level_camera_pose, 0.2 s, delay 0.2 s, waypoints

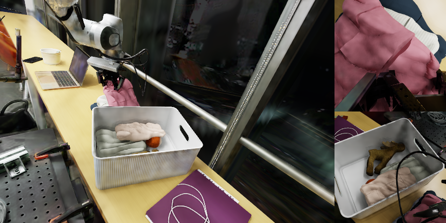R -215 399 797, 1 100 -1, -98 1 20, 50. Camera 548, 11 49 86, 98 -21 0
R446600449501600499402501520050

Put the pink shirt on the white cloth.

R446598449500600500402501521070
